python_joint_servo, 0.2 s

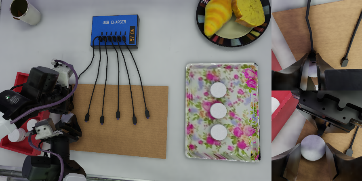R joints 73 131 81 15 50 27, 269 174 25, 88 28 -39, 31 -95 3, 49. L joints -24 108 72 -42 -4 -14, 321 167 24, 19 -3 -98, -16 -99 0, 12. Camera 300 -206 705, 11 19 -98, 2 -98 -19
right.servo_j([1.274, 2.291, 1.409, 0.254, 0.872, 0.475])
right.gripper.move(0.049)
left.servo_j([-0.414, 1.886, 1.251, -0.741, -0.062, -0.245])
left.gripper.move(0.012)

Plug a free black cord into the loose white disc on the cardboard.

right.gripper.move(0.036)
left.servo_j([-0.413, 1.883, 1.256, -0.755, -0.058, -0.245])
left.gripper.move(0.000)
